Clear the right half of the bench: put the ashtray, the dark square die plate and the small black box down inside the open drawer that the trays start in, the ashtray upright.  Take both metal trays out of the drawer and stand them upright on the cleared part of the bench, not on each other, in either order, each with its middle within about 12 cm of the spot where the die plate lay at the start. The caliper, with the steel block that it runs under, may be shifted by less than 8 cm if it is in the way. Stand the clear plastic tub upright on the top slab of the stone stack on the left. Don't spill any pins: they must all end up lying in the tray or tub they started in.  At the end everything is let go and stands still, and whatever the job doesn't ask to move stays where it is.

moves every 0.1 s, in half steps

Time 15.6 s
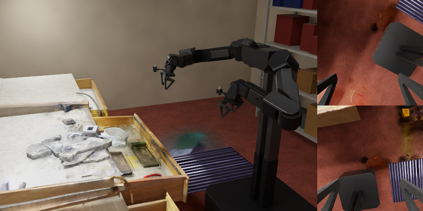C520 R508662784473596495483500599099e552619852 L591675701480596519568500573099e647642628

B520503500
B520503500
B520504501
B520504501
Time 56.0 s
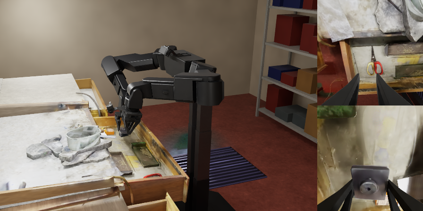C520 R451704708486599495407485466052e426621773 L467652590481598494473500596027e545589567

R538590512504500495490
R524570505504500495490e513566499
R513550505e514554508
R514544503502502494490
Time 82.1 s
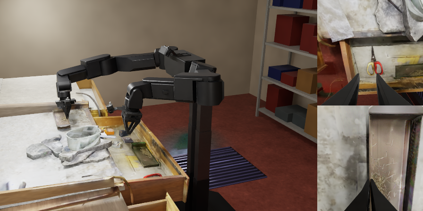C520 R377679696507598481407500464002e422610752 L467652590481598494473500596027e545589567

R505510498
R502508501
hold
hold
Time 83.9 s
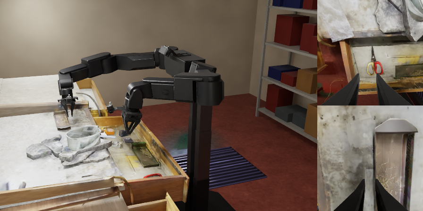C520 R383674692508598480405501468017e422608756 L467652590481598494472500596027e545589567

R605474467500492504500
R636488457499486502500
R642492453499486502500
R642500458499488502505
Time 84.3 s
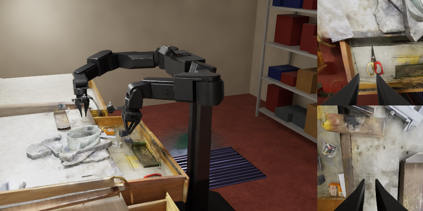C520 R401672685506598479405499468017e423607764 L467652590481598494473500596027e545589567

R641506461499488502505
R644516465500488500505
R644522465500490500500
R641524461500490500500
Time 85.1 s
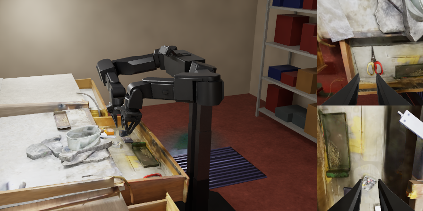C520 R452682667504597476406496466027e422620751 L467652590481598494473500596027e545589567

R621578469498490499500
R591596481501494498500
R569604488503494499500
R529588496
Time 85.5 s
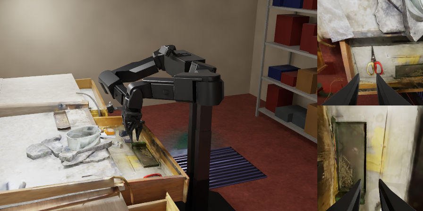C520 R469699662506596475408496462028e425634740 L467652590481598494473500596027e545589567

R504572500
R487538501
R491518501
R496506500
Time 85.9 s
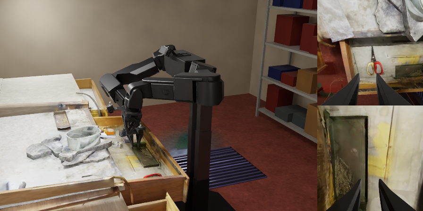C520 R469705663506597476407496462028e427638739 L467652590481598494473500596027e545589567

R496506499
R496506499
R496506499
R497504501
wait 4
R500504500
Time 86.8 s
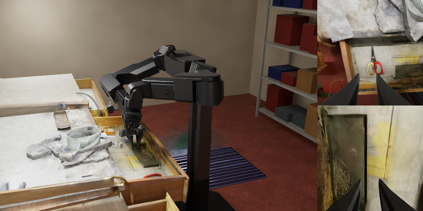C520 R469706662505597476407495462028e427638738 L467652590481598494473500596027e545589567

R500510500
R502516501
R504516501
R504516501501502498500
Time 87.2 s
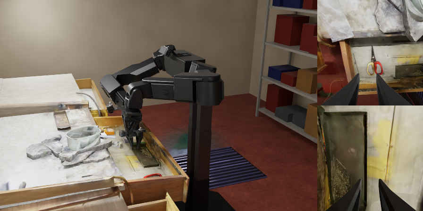C520 R469708663505597476407495462028e427639738 L467652590481598494473500596027e545589567

R502514501
R500516500
R500516500
R502516501
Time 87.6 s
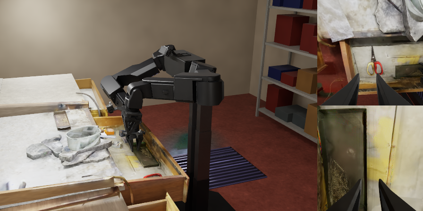C520 R469712662505597476407496463028e428641738 L467652590481598494473500596027e545589567

R504514501
R502514501
R500514500
R500516500
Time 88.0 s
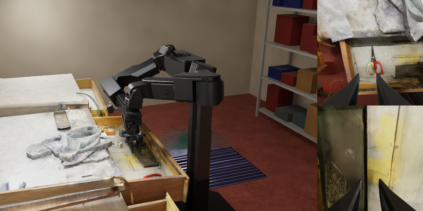C520 R469714663505597476407496463028e428642738 L467652590481598494473500596027e545589567

R500516500
R502516501
R500514500e507514505
R500514500e507516505
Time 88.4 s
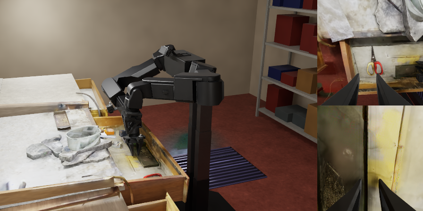C520 R469718663505597476407496462028e429644738 L467652590481598494473500596027e545589567

R500514500
R494512498
R500500500500500500500
R500500500
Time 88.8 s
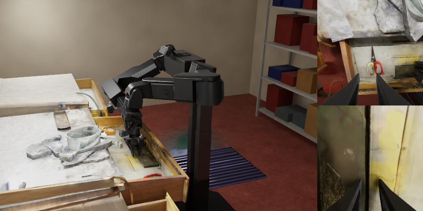C520 R470718662506597475408496462028e430645738 L467652590481598494473500596027e545589567

hold
hold
R500500500500500500486
R500498500500500500486
R498498499500502500477
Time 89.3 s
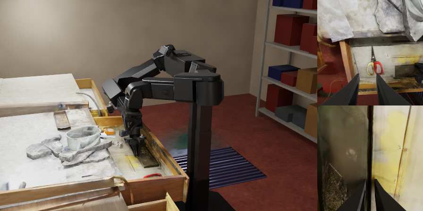C520 R470718662506597475408496461014e430645738 L467652590481598494473500596027e545589567

R496498500500502500486
R497500501500500500494
hold
R497500503
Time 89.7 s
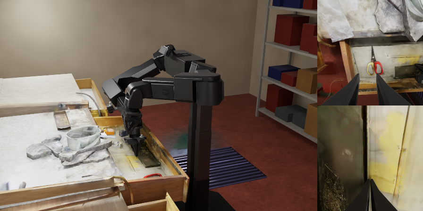C520 R470718662506597475408496461002e430645738 L467652590481598494473500596027e545589567

R497500503
R493482502
R489464500
R486444497
R485426490
R484436485493500502498
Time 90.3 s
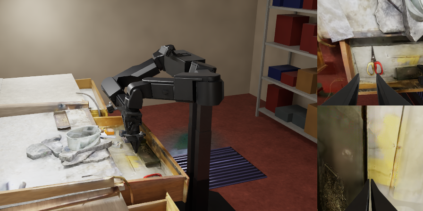C520 R470714663507597478408498461002e429643738 L467652590481598494473500596027e545589567

R488460491493500502498
R494478498
R496480499
R496480499
R496480499
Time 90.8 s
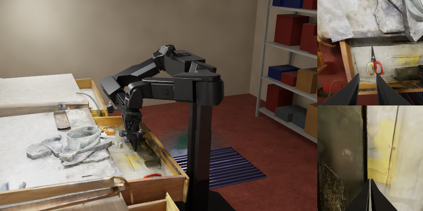C520 R469710662506597476408497461002e428641738 L467652590481598494473500596027e545589567

R494482498
R493488495
R498494499
hold
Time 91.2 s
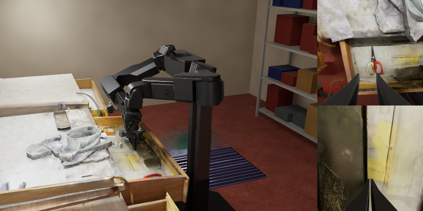C520 R468709662506597475408496461002e427640739 L467652590481598494473500596027e545589567

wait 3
R490480505
R479462509
R454428519500500500498
R438408528
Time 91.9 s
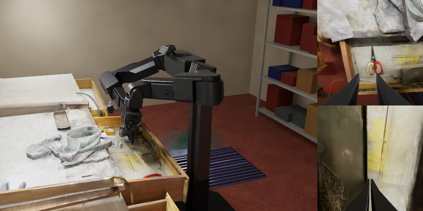C520 R464700665508597477408498461002e425633744 L467652590481598494473500596027e545589567

R419392533499502502498
R413392538502502501498
R404398539500502500498
R397404540500504500498
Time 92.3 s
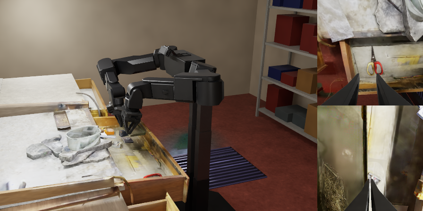C520 R451681672511597478409501459002e422618756 L467652590481598494473500596027e545589567

R376420545504510501498
R367428546504510501498
R358446549503510499498
R351458550503512499498
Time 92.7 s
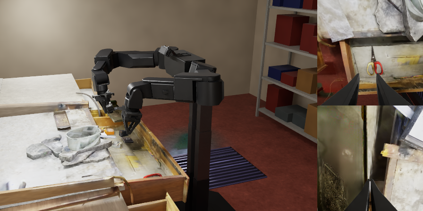C520 R428665683513597481410504457002e424605768 L467652590481598494473500596027e545589567

R343482554505514498498e505462510
R340496555505514498498e501470492
R340520561509516499498
R345536559507514498498
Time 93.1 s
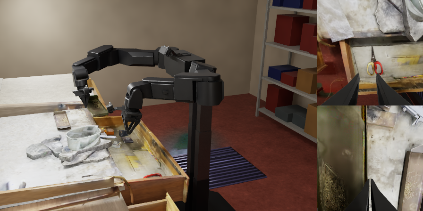C520 R404663693514597482409506459002e424600769 L467652590481598494473500596027e545589567

R376564545505512498498
R401590535505512498498
R448596525505510493498
R477576510504510495498
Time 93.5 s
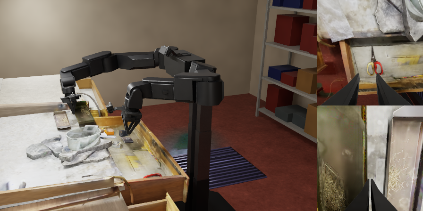C520 R385674700513598484407506463002e422608760 L466652590481598494473500596027e545589567

R496550500
R501540496
R503530499
R504526501
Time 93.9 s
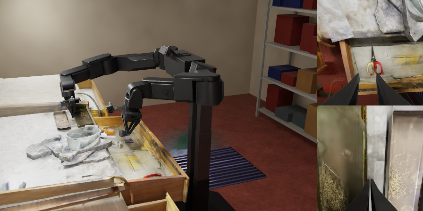C520 R384679700513598483407506464002e422611759 L466652590481598494473500596027e545589567

R504520501
R502518501
R504518501
R504518500
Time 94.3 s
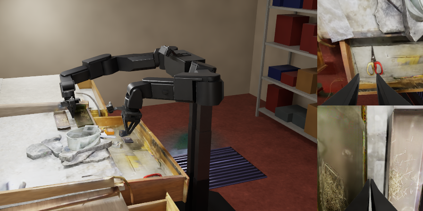C520 R384680700513598483407507464002e422612759 L466652590481598494473500596027e545589567

R504514500
R502506501
hold
hold
hold
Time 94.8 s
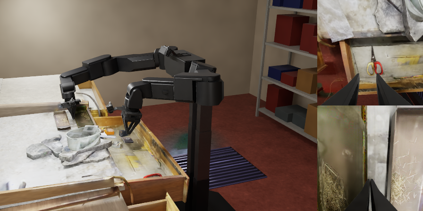C520 R384681700514598483407507464002e422613759 L466652590481598494473500596027e545589567

R499502502501500498516
R499502502501500498516
R500502500500500500514
hold
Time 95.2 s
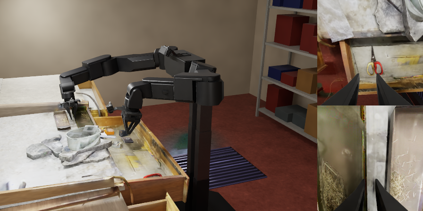C520 R384681700514598483407508465017e422613758 L466652590481598494473500596027e545589567

hold
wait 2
R501482498
R501466498
R509448505499504502500
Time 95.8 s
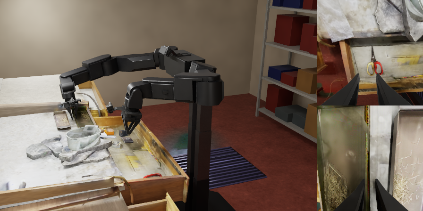C520 R386680699516597483407510465017e422611760 L466652590481598494473500596027e545589567

R512432513498510506500
R535410539497522507500
R556402555496534509500
R585408575496534511500
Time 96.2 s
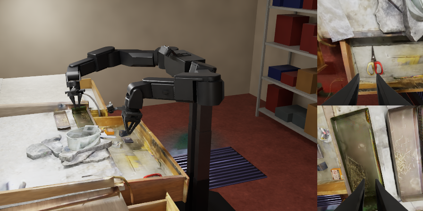C520 R389668705509598480401506485017e425604775 L467652590481598494472500596027e545589567

R601420579492538510500
R607444579493532508500
R602454580493526508500
R577470557495514507500
